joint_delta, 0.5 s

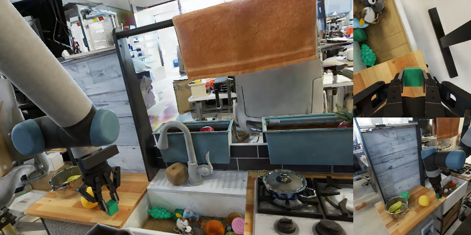R joints -174 -43 104 -144 -100 114, 560 152 48, -9 -19 -98, -95 30 3, 27. Camera 179 -294 428, 86 41 -30, 37 -91 -19

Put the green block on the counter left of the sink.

R500511497494500500473
